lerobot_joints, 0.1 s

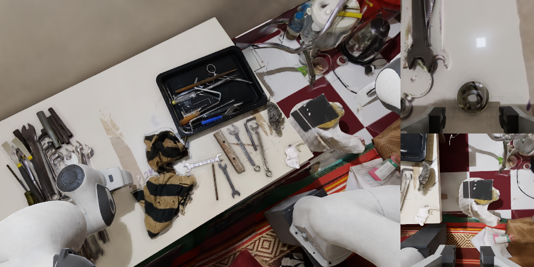R joints -22 -40 -27 -158 -20 119 15, 219 -573 297, -1 0 -100, -6 -100 0, 23. L joints -17 20 4 -149 -7 169 49, 418 235 37, 0 0 -100, -17 -99 0, 50. Camera 170 18 1015, 26 -15 -95, -50 -87 0
{"right_j1.pos": -21.8, "right_j2.pos": -39.5, "right_j3.pos": -26.8, "right_j4.pos": -158.0, "right_j5.pos": -19.6, "right_j6.pos": 119.3, "right_j7.pos": 15.3, "right_grip.pos": 29, "left_j1.pos": -16.9, "left_j2.pos": 20.5, "left_j3.pos": 3.9, "left_j4.pos": -149.0, "left_j5.pos": -7.3, "left_j6.pos": 169.4, "left_j7.pos": 48.7, "left_grip.pos": 64}

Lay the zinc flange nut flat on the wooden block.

{"right_j1.pos": -21.8, "right_j2.pos": -39.5, "right_j3.pos": -26.8, "right_j4.pos": -158.0, "right_j5.pos": -19.6, "right_j6.pos": 119.3, "right_j7.pos": 15.3, "right_grip.pos": 29, "left_j1.pos": -16.3, "left_j2.pos": 24.5, "left_j3.pos": 3.1, "left_j4.pos": -146.7, "left_j5.pos": -7.7, "left_j6.pos": 171.2, "left_j7.pos": 49.0, "left_grip.pos": 65}
